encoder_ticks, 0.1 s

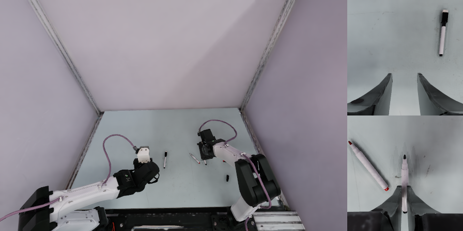R joints 16 96 55 -26 2 7, 323 -214 36, 40 7 -91, 15 -99 -1, 8. L joints -59 74 43 -25 -45 -44, 234 110 118, 81 2 -59, 1 -100 -2, 34. Camera -86 -54 864, 68 2 -74, -1 -100 -3
2236,3141,2676,1756,2073,2125,8,1375,2893,2541,1765,1535,1543,34

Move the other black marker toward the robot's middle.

2324,3100,2670,1761,2156,2244,0,1375,2893,2541,1765,1535,1543,34
